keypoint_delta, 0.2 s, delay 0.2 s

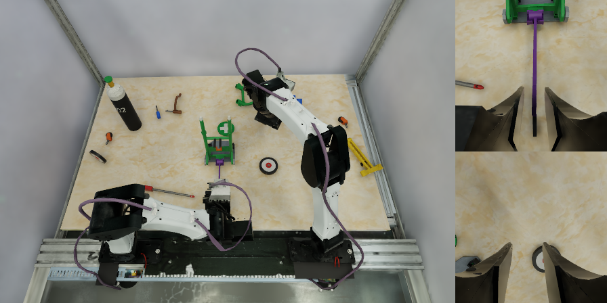R 127 813 572, 35 84 41, 83 -8 -56, 36. L -64 876 326, -2 36 93, 100 4 0, 26. Camera 946, -3 87 49, 100 4 0

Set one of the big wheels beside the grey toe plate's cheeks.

R500500500496500503504500498 L505408539532519499432482497
